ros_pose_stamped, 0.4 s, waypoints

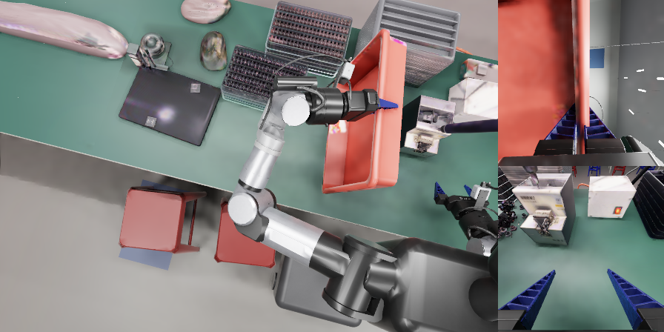R 331 -216 85, 78 13 -61, 15 -99 -1, 103. L 404 186 445, 35 -92 -17, 2 -17 98, 12. Camera 59 473 1166, 15 4 -99, 24 -97 0
right_pose: {position: {x: 0.3311, y: -0.2158, z: 0.0847}, orientation: {x: -0.895, y: -0.065, z: -0.440, w: 0.038}}
right_gripper: {position: 0.1034}
left_pose: {position: {x: 0.4036, y: 0.1858, z: 0.4448}, orientation: {x: 0.755, y: 0.122, z: 0.129, w: 0.631}}
left_gripper: {position: 0.0121}

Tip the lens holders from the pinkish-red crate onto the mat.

left_pose: {position: {x: 0.3735, y: 0.1845, z: 0.4415}, orientation: {x: 0.840, y: 0.101, z: 0.133, w: 0.516}}
left_gripper: {position: 0.0000}
